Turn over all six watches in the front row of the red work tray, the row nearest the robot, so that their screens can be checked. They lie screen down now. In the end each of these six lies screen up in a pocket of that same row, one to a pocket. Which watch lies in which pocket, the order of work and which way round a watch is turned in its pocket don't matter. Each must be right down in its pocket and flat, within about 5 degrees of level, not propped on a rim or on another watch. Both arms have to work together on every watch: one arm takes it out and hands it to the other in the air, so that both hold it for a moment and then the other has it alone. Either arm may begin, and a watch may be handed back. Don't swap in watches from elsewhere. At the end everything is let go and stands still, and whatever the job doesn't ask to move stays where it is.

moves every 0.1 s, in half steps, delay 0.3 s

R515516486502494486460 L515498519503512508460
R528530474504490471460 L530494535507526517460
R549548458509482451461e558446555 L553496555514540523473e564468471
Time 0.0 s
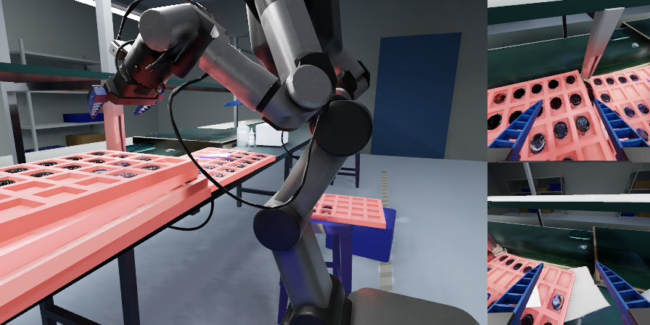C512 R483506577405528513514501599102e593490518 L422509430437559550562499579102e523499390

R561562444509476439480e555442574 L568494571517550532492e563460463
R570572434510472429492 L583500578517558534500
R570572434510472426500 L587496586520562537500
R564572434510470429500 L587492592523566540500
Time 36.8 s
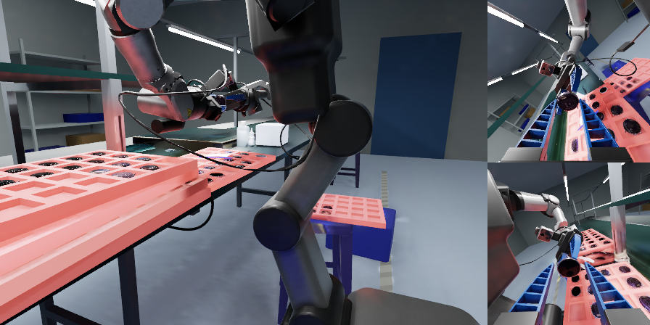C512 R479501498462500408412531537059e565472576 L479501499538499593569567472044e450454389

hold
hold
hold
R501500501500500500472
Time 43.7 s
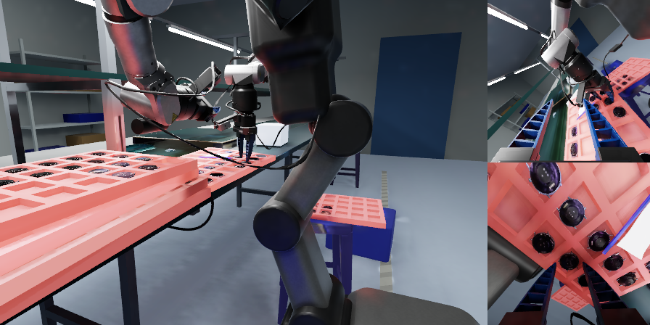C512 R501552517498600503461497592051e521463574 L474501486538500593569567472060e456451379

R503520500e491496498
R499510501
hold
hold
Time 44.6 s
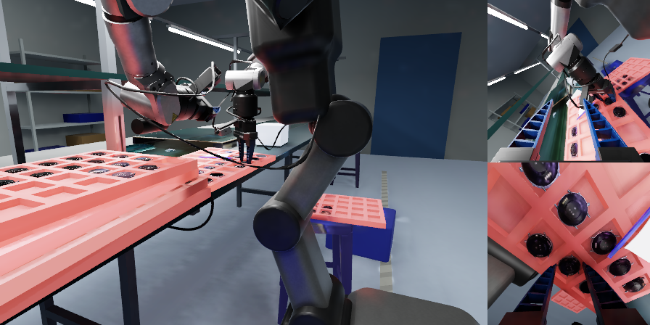C512 R502557518499600503461497592051e521464573 L474501486538500593569567472060e456451379

R500500500500500500489
R499482499497500500489
R499462499493500502490
R487434494467504510490
R481418488443508516490e615400582
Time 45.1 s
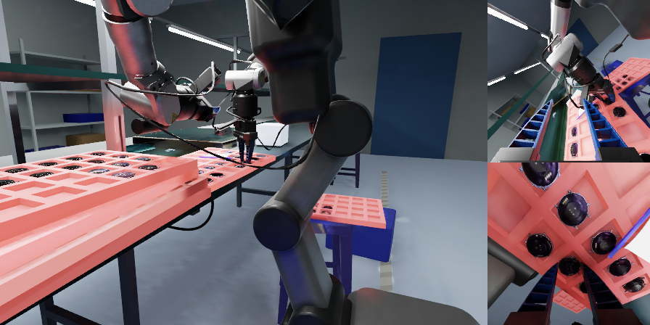C512 R502556517499600502461498592044e522462574 L474501486538500593569567472060e456451379

R473406494432512519490
R467402489426514520490
R454406491426516520490 L502500507
R446406489423518520490 L505500512
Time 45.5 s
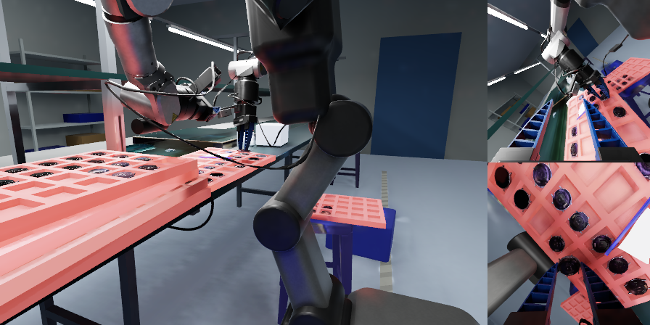C512 R500542513492595470462524589043e535450584 L474501486538500593569567472060e456451379

R434398478415520523490e572542495 L510500522
R419386473402522528490e567586485 L513498528
R415386472401524529490e555614474 L514498532
R414388473404526529490e542630462 L514498532
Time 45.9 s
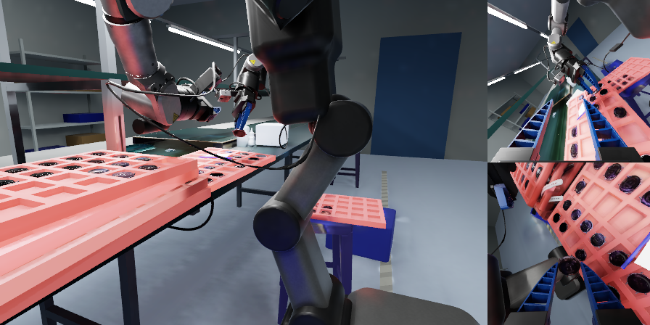C512 R495526508482572432462558572043e552441588 L474501487538500593569567472060e455452380

R432416482425524521490e526614459 L513498530e502518507
R465458485452514508490 L511498529e503518505
R485474484472504504490 L511498523
R491484492483502504490 L511498521
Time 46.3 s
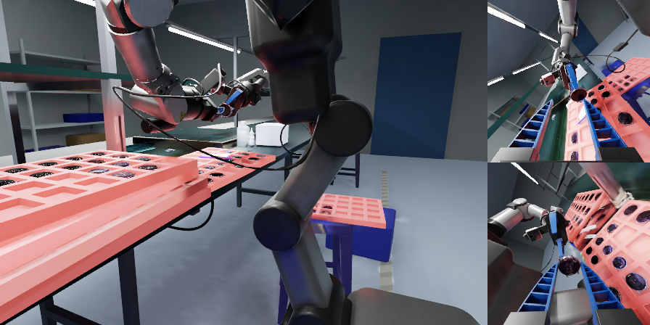C512 R483506501467520408456583534043e559457584 L477501493538500593569567472060e454454382

R497492497493502502490 L508498515
L505498510
L503498505
hold
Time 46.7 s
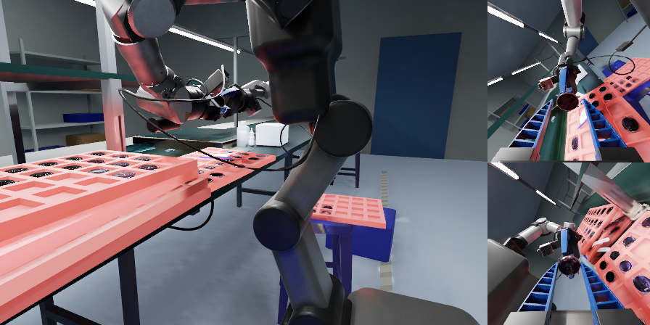C512 R479501498463501407454587519043e560467580 L479501498538500593569567472060e455457384

hold
hold
L500500500500500500472
L501500499500500500472
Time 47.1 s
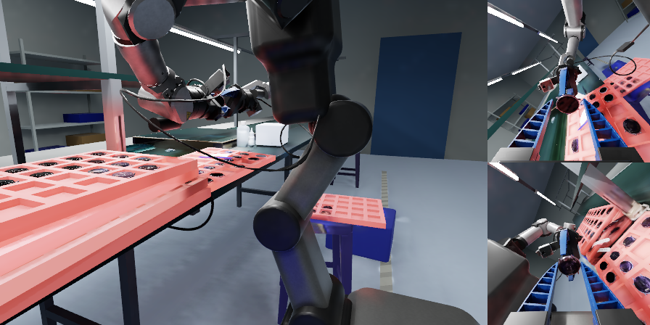C512 R479501498462500407454587519043e560468579 L479501499538500593569567472060e454458384

L500500497500500500485
L500500497500500500489
L500500497500500500490
L500500497500500500490
